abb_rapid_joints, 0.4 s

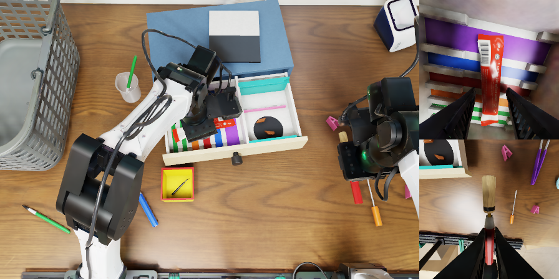R joints 1 77 71 -80 -1 -6, 227 -241 190, 8 0 -100, 14 -99 1, 14. L joints -26 115 87 -55 8 46, 355 58 79, 5 -16 -99, -95 -31 0, 50. Camera 33 39 898, 33 0 -94, 0 -100 0
T_ROB_R: MoveAbsJ [0.6,76.8,70.9,-79.6,-0.8,-5.6], vmax, fine, tool0;
T_ROB_R: g_MoveTo 14.2;
T_ROB_L: MoveAbsJ [-25.9,115.1,86.7,-55.1,7.7,45.8], vmax, fine, tool0;
T_ROB_L: g_MoveTo 49.6;

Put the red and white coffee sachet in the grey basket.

T_ROB_R: g_MoveTo 0.0;
T_ROB_L: MoveAbsJ [-25.9,115.0,86.2,-54.7,7.6,45.3], vmax, fine, tool0;
T_ROB_L: g_MoveTo 7.8;
